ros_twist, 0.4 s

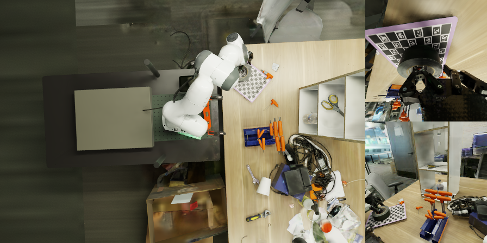R 395 338 50, 36 -34 -87, 73 68 4, 54. Camera 44 -2 1996, -4 -1 -100, 100 -1 -4

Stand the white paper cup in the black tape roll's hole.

twist: {linear: {x: -0.042, y: 0.026, z: 0.163}, angular: {x: 0.18, y: 0.08, z: -0.18}}
gripper: {position: 0.053}
